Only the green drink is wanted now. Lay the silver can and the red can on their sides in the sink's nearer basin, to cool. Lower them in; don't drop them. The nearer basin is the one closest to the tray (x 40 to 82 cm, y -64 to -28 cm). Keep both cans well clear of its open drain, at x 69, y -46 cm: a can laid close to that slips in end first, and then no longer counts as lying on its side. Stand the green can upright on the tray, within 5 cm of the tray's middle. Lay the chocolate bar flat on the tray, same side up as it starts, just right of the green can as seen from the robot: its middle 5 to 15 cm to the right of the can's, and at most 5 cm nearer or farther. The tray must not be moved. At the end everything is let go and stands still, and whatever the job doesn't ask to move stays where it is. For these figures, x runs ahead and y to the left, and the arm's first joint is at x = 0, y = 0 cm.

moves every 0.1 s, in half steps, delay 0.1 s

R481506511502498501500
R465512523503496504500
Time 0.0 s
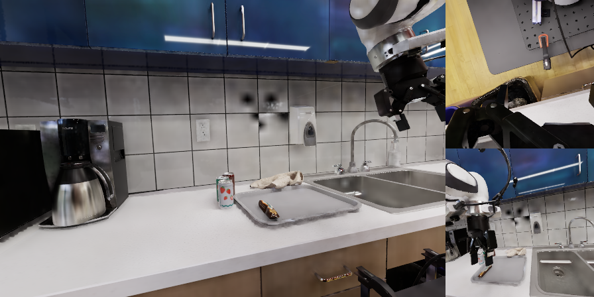C504 R615501352517595473402520507087e602416252

R440520538505494504500
R423526550506494505500
R416530555506494505500
R413530556508496506500
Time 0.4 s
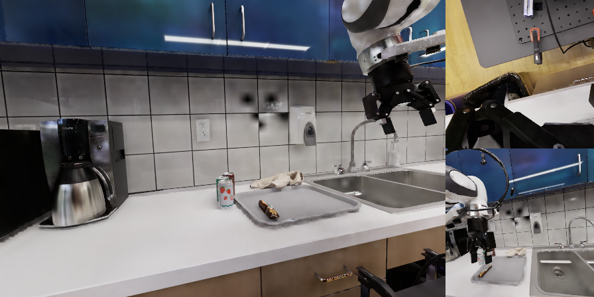C504 R608503356516596476402517503087e602415254

R414528559508496506500
R414524559508498506500
R414522559506498505500
R414522561506498505500
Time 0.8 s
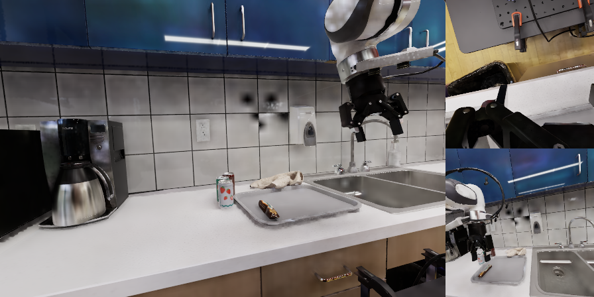C504 R597508363514597480401515500087e602412261

R414524561506496505500
R411526562506496507500
R411526562507496508500
R411526562507498508500
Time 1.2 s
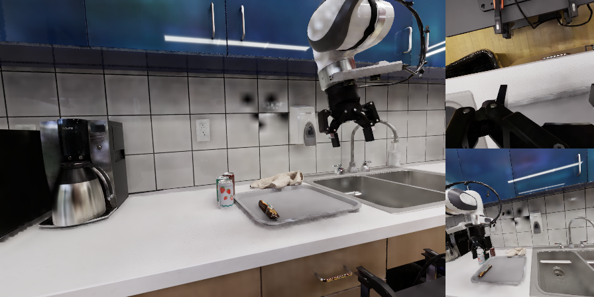C504 R584512372512598485401511496087e601409270

R412526560506498507500
R410524559506498507500
R410526559506496507500
R409526561506496507500
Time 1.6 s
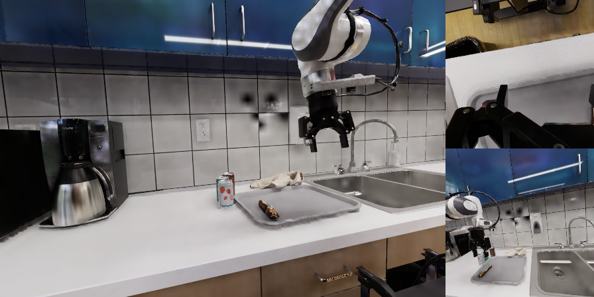C504 R574516378510599488401509493087e600407278

R409526561506496507500
R409526561507498508500
R409528561507498508500
R410528559507498508500
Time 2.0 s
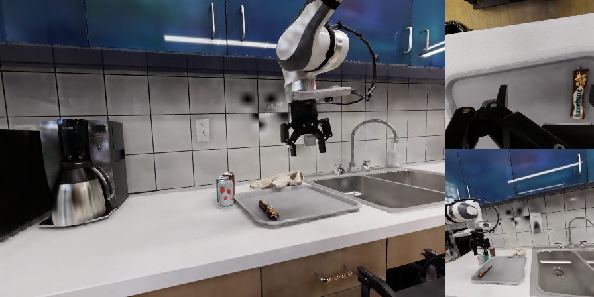C504 R563519386507599492401506490087e597407287

R408528558506498507500
R408528558506498507500
R411526557506498507500
R420524553506498507500
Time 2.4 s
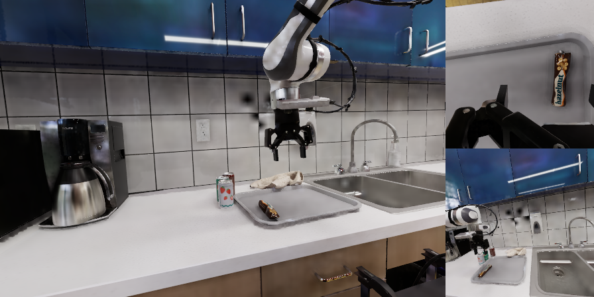C504 R551523393505600496401504487087e594407297

R432520545504498506500
R453512533
R460508528
R466506526503502504500
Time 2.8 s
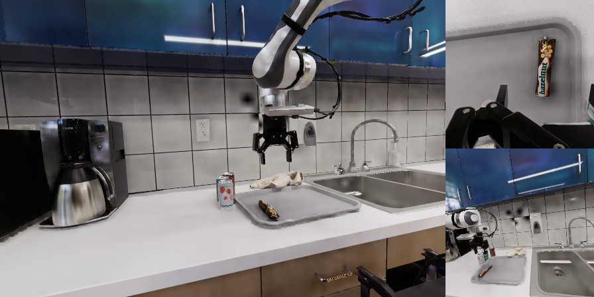C504 R542527399502600497401502484087e591408304

R465506523
R468506520504502502500
R469506519
R471506519504500502500
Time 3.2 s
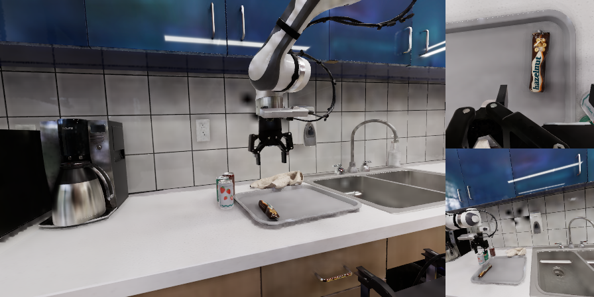C504 R539527401501600498401501484087e590409307

R474506518
R475506519
R482504516
R487502514
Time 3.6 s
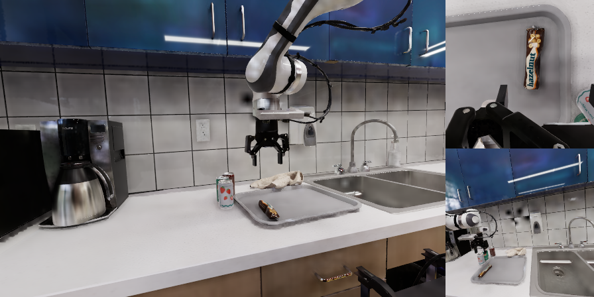C504 R537528402500600498401500483087e589410309

R490500511
R491498509
R493498506
R496500505
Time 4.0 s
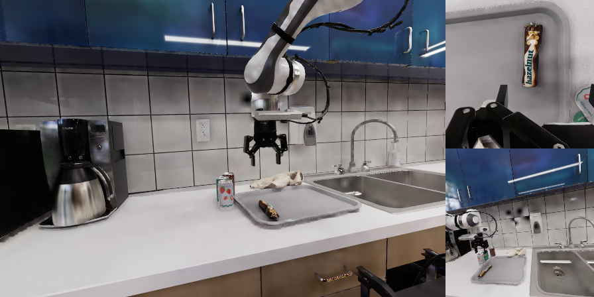C504 R535528403500600499401500483087e589410310

hold
hold
hold
hold
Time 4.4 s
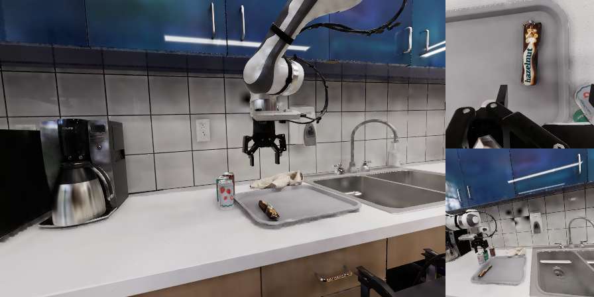C504 R535528404500600499401500484087e588410311

hold
R503520499502500501495
R504540500502502501495
R506566496500504500489
R511586492500504500494
R511596490500506500488
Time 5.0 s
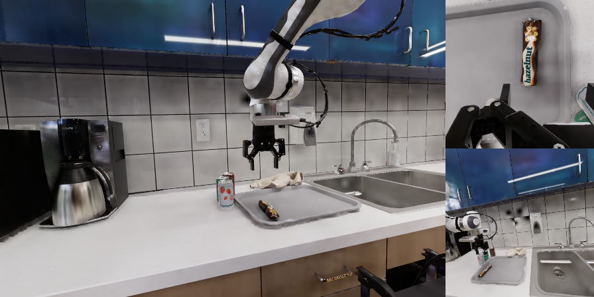C504 R534533405500600500401500485079e587411313

R513598491500506500494
R515596492500506500489
R516594494500506500494
R516592494500504500494
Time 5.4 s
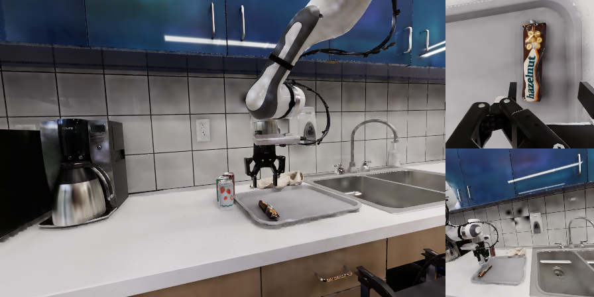C504 R535547404500600500401500487066e585414321

R513592495
R512566494
R512560494
R511552496
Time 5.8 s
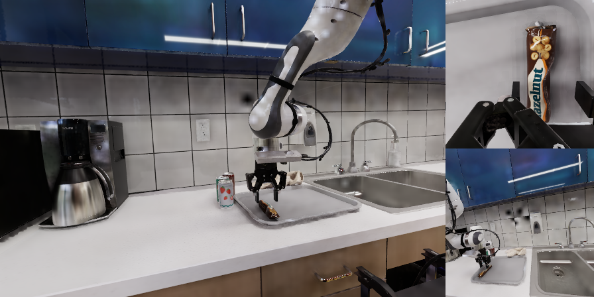C504 R535560404499600500401499488063e583418328

R511544496
R509530495
R509516495
R508504497
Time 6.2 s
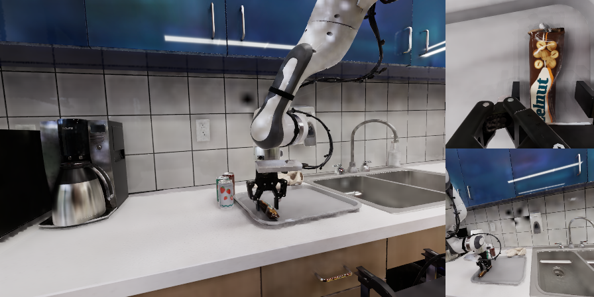C504 R536566403499600500401499488063e582421332

R509498500
R509498500501502498460
R508498497501502498460
R506496496501500498460
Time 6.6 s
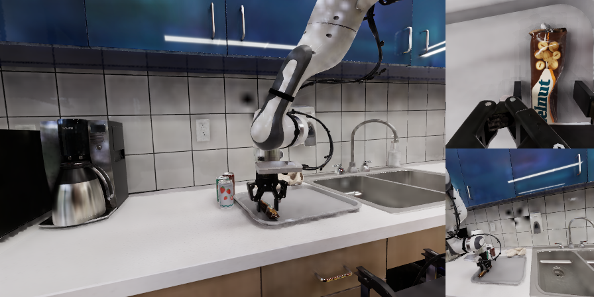C504 R536567404500600500401499489055e582421332

R504496495501500498460
R504496495500500500460
R504496495500500500468
R504496495500500500469
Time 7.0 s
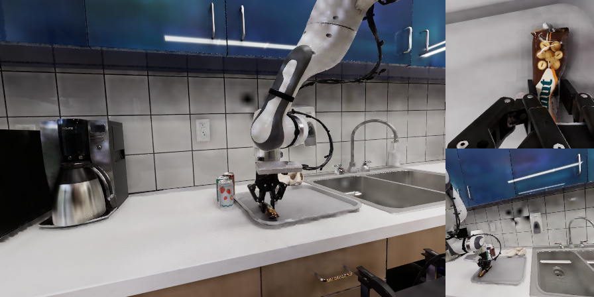C504 R536567404500600500401500489031e581421332

R504496495500500500469
R504496495
R502496496
hold
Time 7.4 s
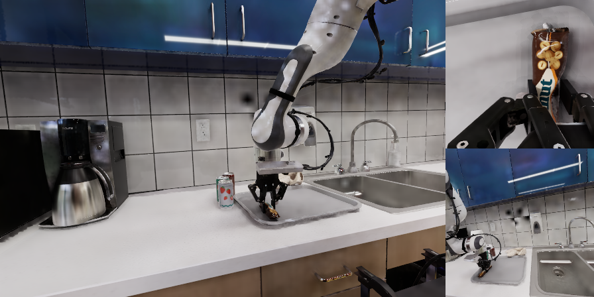C504 R537567403500600500401500489031e581421332

hold
R499488502
R499478502
R498462499
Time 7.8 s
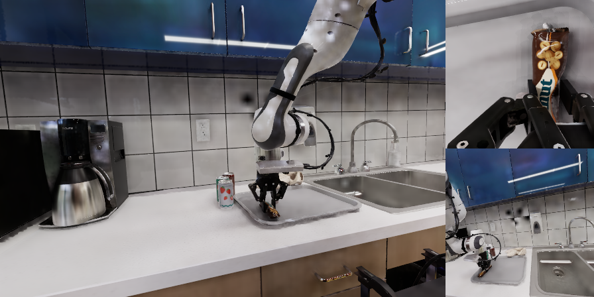C504 R537566403500600501401500489031e582420331

R499448497
R501456494
R500470491
R499486488494500499490
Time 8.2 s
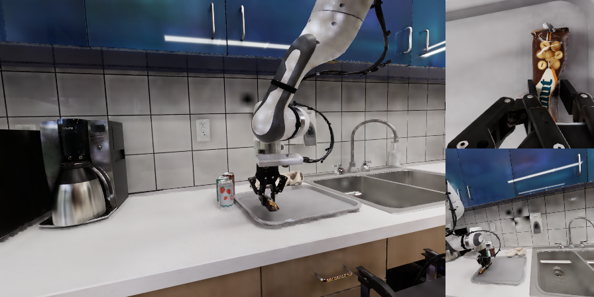C504 R537560405500600503401501489031e583418328

R497498488493500501490
R497502488493500501490
R496502489493500501490
R496500494
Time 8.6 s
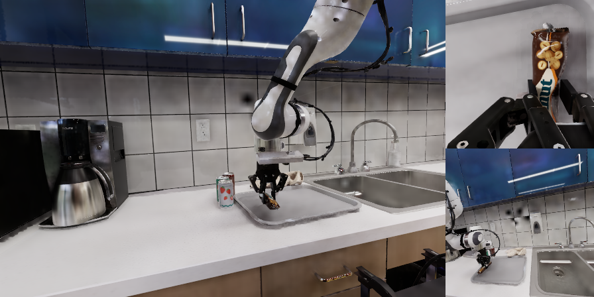C504 R537559404500600502401501490031e583417327

hold
hold
R499498506
R499498506
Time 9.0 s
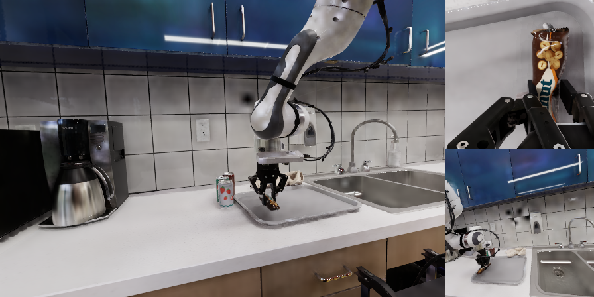C504 R537559402500600500401500489031e583417327

R497498505
R496500503
hold
hold
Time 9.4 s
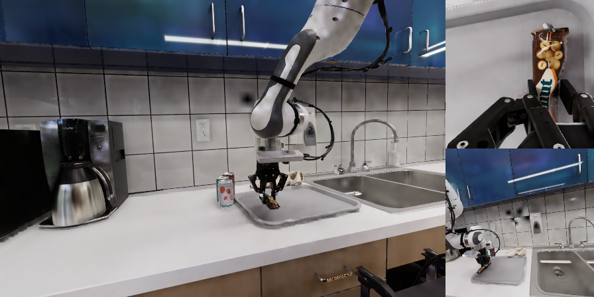C504 R537559403500600500401500489031e584417327

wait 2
R517502510
R537500520
R561500531
R579498540
R586498543
R588498544
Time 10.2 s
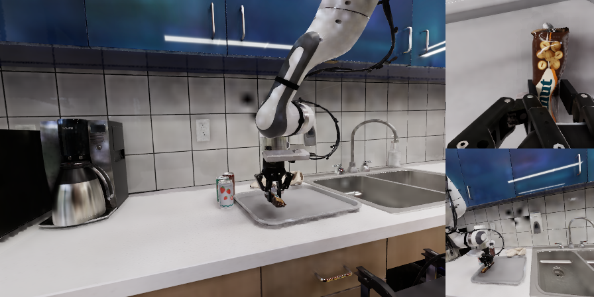C504 R545559407500600499401500489031e586417328

R584498542
R582498541
R582498541
R581500543
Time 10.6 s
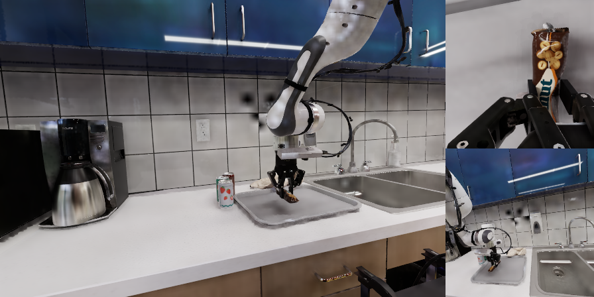C504 R557558413500600500401500489031e590417329

R581504543
R582506546
R582510546
R581512548
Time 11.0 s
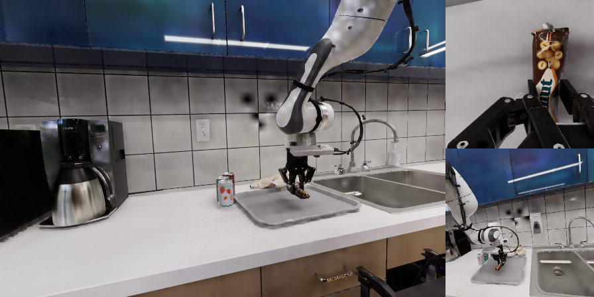C504 R570557419500600500401500489031e593418330

R581516548
R578518546
R556518536
R547522531
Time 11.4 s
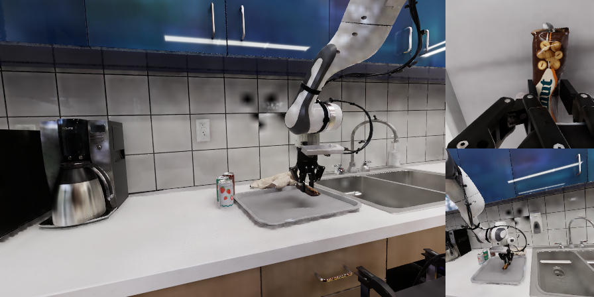C504 R582558425500600500401500489031e596419333

R538526527
R536526526
R535526525
R525520521
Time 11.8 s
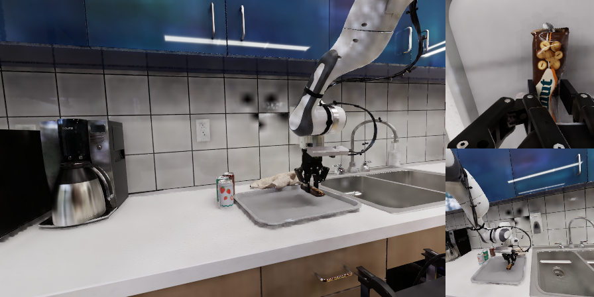C504 R587560428500600499401500489031e598421336

R515524514
R506524510
R501528507
R501530507
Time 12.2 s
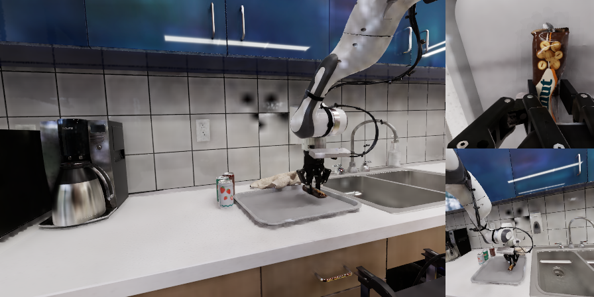C504 R589562428500600499401499489031e598422338

R500530509
R499530511
R498524513
R500518513
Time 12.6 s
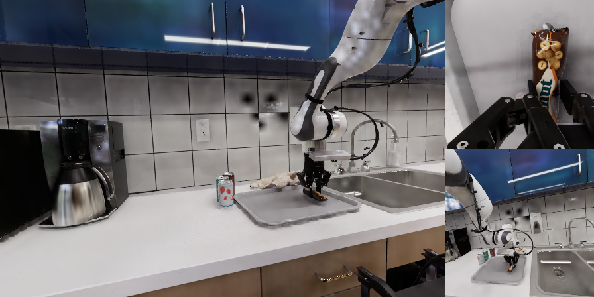C504 R589564428500600497401499489031e598423339

R499514515505500498490
R499510515505500498490
R500510513505500498490
R500510513
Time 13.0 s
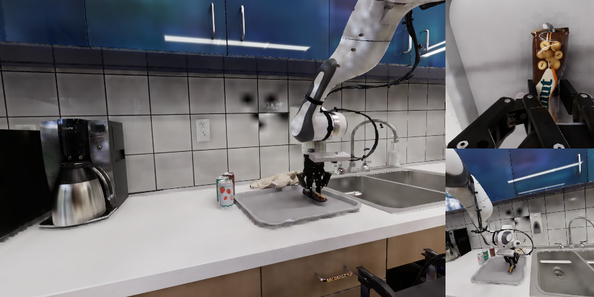C504 R589565428499600498401499489031e598424340

R500510509
R501508507
R503504504
R503500504
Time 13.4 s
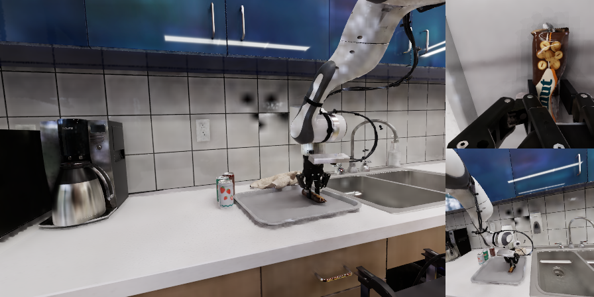C504 R589566429500600499401500489031e598424341

hold
hold
hold
hold
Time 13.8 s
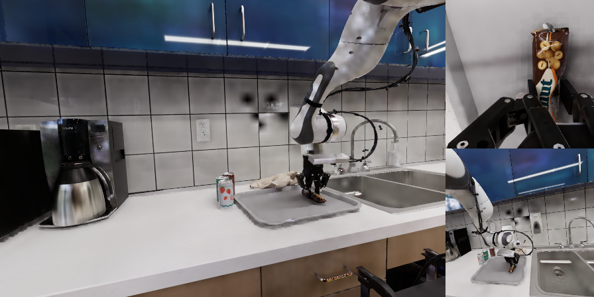C504 R589566430500600500401500489031e598425341

hold
hold
hold
hold
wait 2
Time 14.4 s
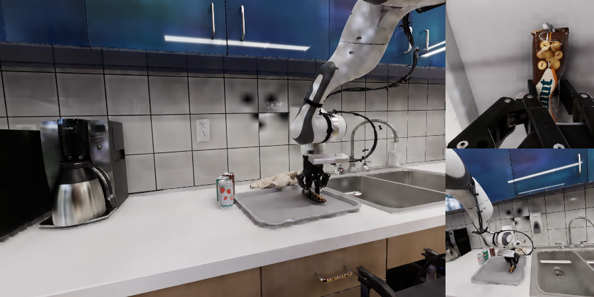C504 R589566430500600500401500489031e598425341

hold
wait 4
R500498496500498500521
R500498496500498500521
R499496497500500500521
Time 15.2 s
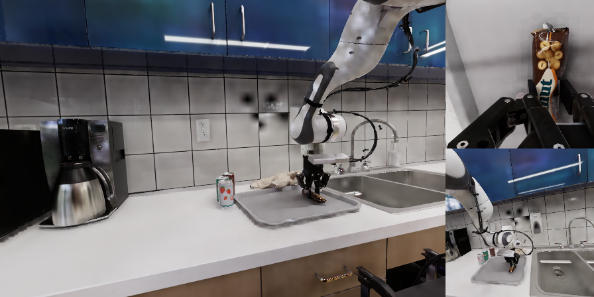C504 R589566430500600500401500489038e598425341

R499494497500500500514
R499472497502500501505
R499450497
R491426496510500502500
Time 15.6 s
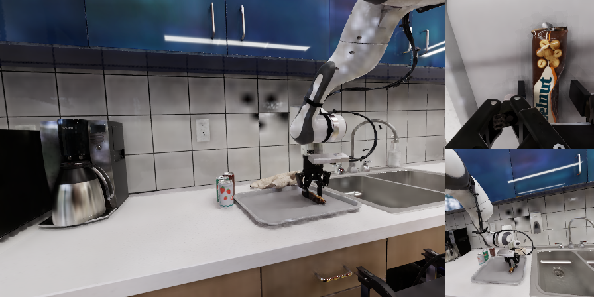C504 R589565430500600500401501489052e598424340

R481410489516500503500
R461410479521500503505
R447414472524502505505
R433424468524502505505
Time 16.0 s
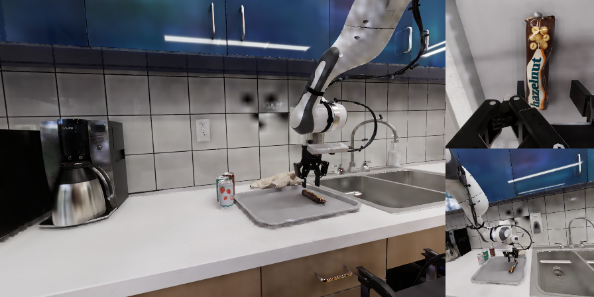C504 R587554432500600507401501489056e597419333

R428432466522502504500
R425440467525502503500
R423444470528502502500
R422450469531502504506
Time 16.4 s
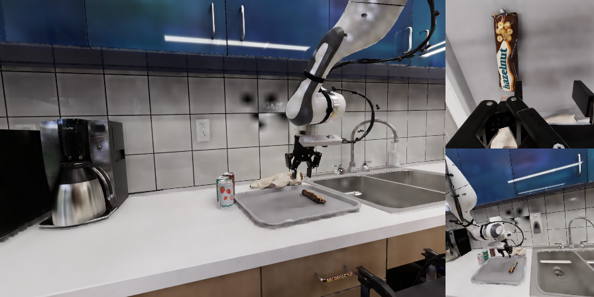C504 R576544429499598519401501489058e595414323

R420456469531502504506
R419462466531502504507
R418466468529502505500
R416472467528502507500
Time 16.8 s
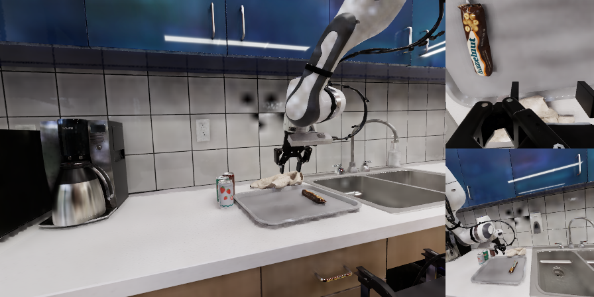C504 R563538426499594533401502490066e593411316

R417474469526502506500
R418480472524504505500
R416482471523504507500
R414484475522502506506
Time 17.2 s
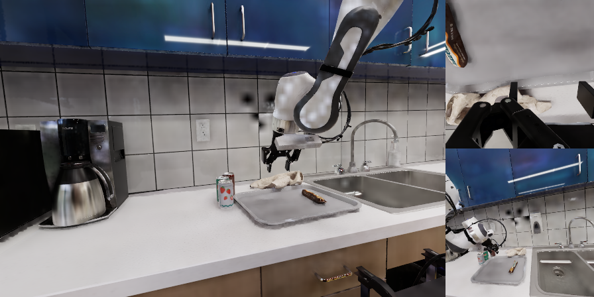C504 R550536422498589545400503491067e592410313

R412484480521502508506
R409484486521502508506
R408486488520502505500
R409492490519504502500
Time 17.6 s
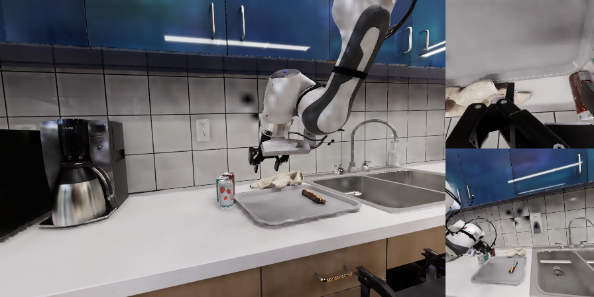C504 R537534417496584554400501491074e590410312

R407496491517504501500
R402500491517502501500
R400506492515502501500
R399510494517502501505
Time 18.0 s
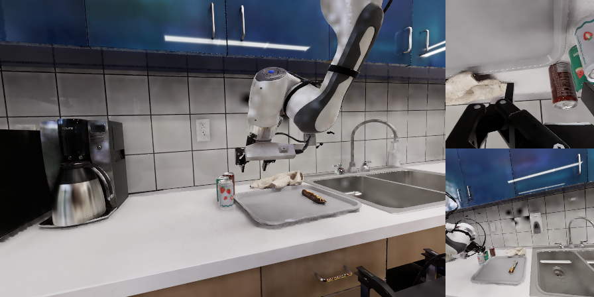C504 R524532413496578562400501492074e587411312

R401514495517502501505
R425514500513502502500
R432516503513500502500
R439516507515500501500
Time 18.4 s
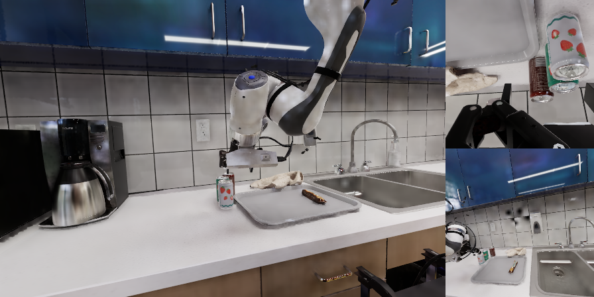C504 R512533411496573568400500493080e582412313

R442516506515500501500
R447518504513502502500
R455522507513502502508
R462524511513500502508
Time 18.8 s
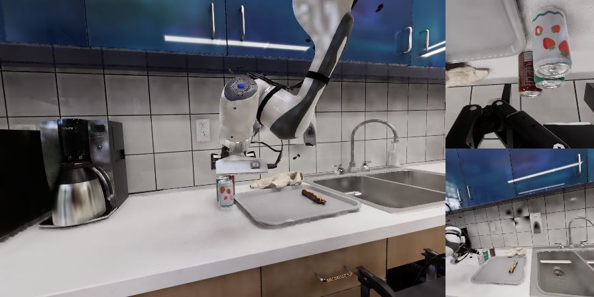C504 R505533411495567574400500493080e578414315

R469524514513500502506
R472526513511500501500
R472524511511500501500
R472524511511500501500
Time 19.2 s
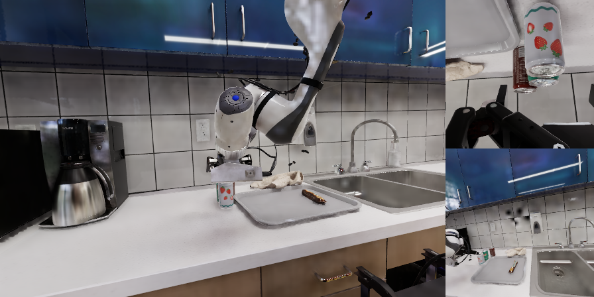C504 R502535412495562579400500494087e575415317

R473524509511500501500
R477522507507500499500
R482518505
R486516502
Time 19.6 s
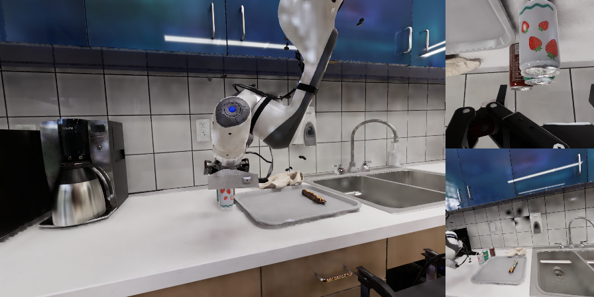C504 R500537413495557582400500494087e573417319

R488512503
R490512502
R491512500
R491512500
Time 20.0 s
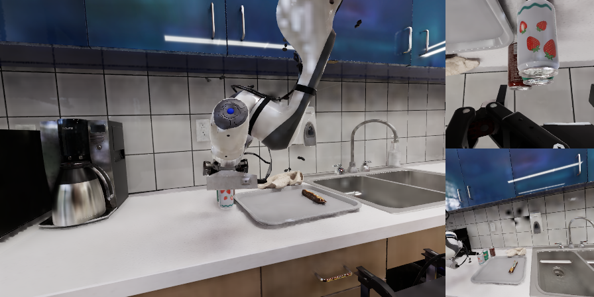C504 R499537413495557582400500494087e572417320

R495510502
R497506501
hold
hold
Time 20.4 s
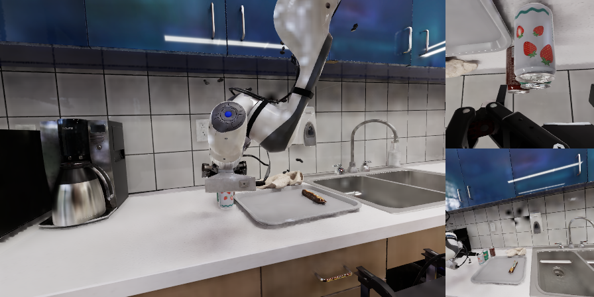C504 R498538414495557582400500494087e571418320

hold
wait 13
R508516511
R517534521
R515558538
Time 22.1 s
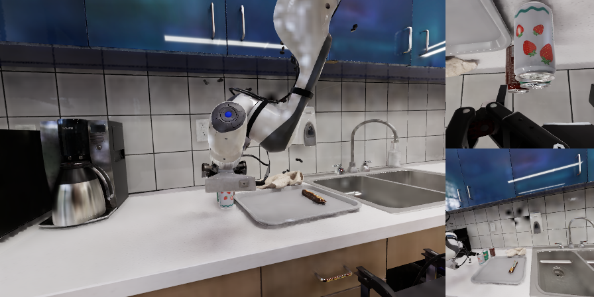C504 R499538415495556582400501493087e571419322

R511580552
R500590560
R490592564496504505500
R485574550497504505500
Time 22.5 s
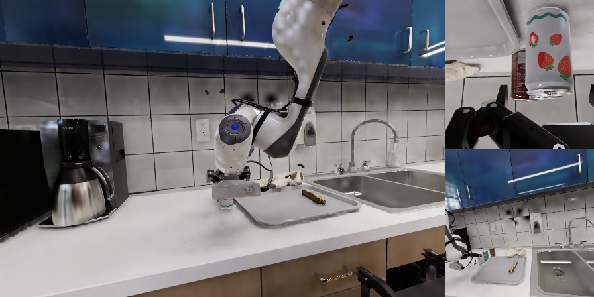C504 R502545420495557582400502493087e570421326

R484552534497502505500
R486534520
R488520512
R491516509
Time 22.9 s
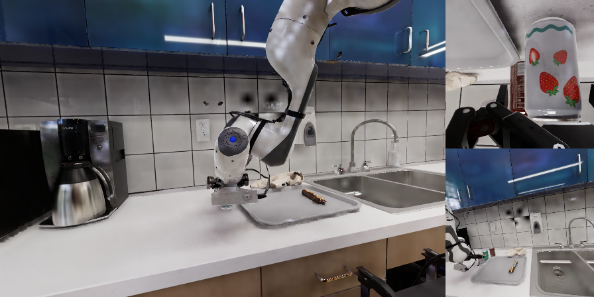C504 R501551424495557582400502493087e567426331

R494516508
R495516506498502504460
R496516505497502501460
R495510502497500501460
